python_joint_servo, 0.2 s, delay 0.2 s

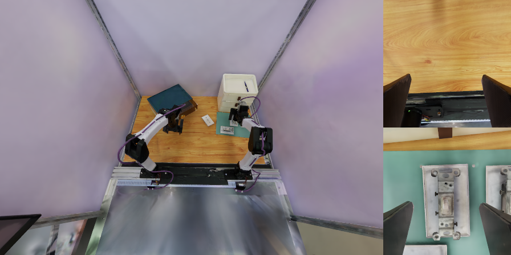R joints -4 102 61 0 2 2, 462 -343 80, 76 -9 -65, -12 -99 0, 83. L joints -28 92 81 -66 -6 -22, 272 168 145, 24 -1 -97, -8 -100 -1, 85. Camera -158 25 954, 50 1 -86, 2 -100 0
right.servo_j([-0.072, 1.773, 1.072, -0.001, 0.028, 0.044])
right.gripper.move(0.083)
left.servo_j([-0.486, 1.610, 1.408, -1.144, -0.103, -0.386])
left.gripper.move(0.085)

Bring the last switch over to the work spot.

right.servo_j([0.056, 1.780, 1.191, -0.191, 0.021, 0.005])
right.gripper.move(0.085)
